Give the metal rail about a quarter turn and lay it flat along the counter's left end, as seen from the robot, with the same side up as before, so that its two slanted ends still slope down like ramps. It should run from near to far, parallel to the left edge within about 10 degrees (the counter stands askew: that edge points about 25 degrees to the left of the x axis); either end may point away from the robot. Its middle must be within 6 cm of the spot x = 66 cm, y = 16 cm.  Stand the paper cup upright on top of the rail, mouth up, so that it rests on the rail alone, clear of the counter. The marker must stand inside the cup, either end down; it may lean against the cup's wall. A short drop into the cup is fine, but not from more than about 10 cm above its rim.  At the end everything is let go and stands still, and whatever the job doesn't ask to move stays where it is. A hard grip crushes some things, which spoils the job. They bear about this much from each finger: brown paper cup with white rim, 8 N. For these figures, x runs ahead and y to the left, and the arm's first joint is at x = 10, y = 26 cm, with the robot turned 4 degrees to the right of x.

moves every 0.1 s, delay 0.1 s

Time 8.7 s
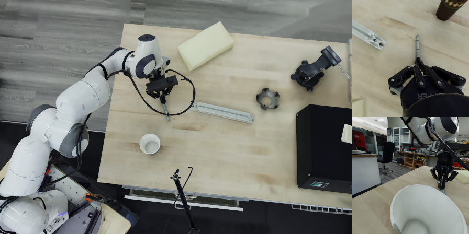C575 R484839362515588454405500470013e402741304

R497494500
R496482500503501501490
R496461499508504503490
R495440497512507505490
R493422493517509506490
R491414490521511507490
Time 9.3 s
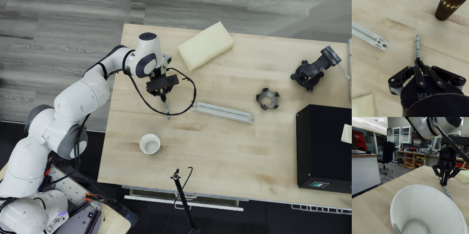C575 R485831364513591460404502473013e402736301

R488413489523511508490
R485415488523510508490
R483419487523510507490
R482422488523509506490
R481429484524509505490
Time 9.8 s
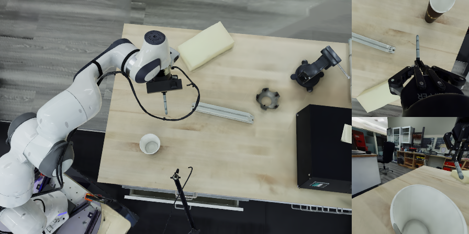C575 R487801362504599487401503490013e399716287

R481435480524509504490
R480448471524508503490
R479458463523508502490
R476474455522507501490
R474484449522507500490
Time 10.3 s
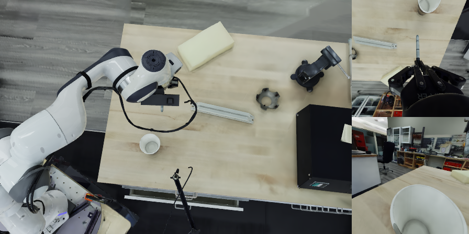C575 R486780356503599517400502507013e391701270

R474492456517504500490
R474499454515503499490
R475503454514503498490
R477506452515503498490
R478507451515503497490
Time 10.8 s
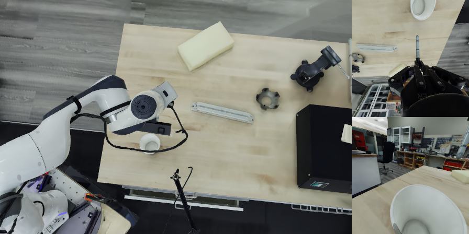C575 R483780341507593537402500518013e379692255

R479505454514503497490
R480503460512502497490
R481500468510501497490
R483498476508499497490
R485497481507498497490
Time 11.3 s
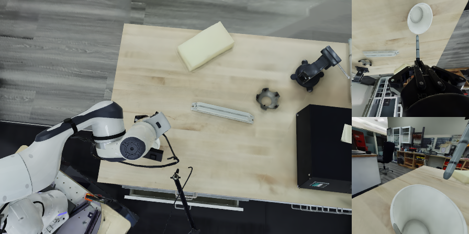C575 R479784326512586549403499526013e371689246

R488496485507498497490
R490496487506498497490
R490496489505498497490
R491496490505498498490
R491495491505498498490
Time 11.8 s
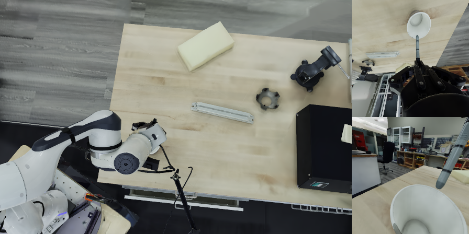C575 R478785321515583554404499529013e367689242

R491495491505497498490
R492494494504497497490
R492493497503496497490
R493493499503496498490
R493493500502496498490
